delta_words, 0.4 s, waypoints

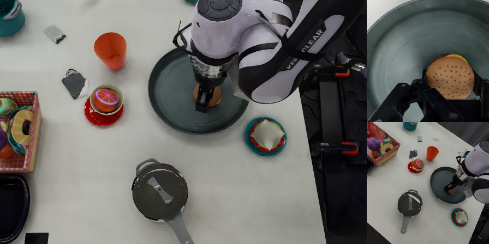R 58 812 384, 0 100 0, -27 0 -96, 63. Camera 831, 0 93 36, 100 0 0

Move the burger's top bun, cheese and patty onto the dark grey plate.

R left 3 away 3 ccw 1 close 40
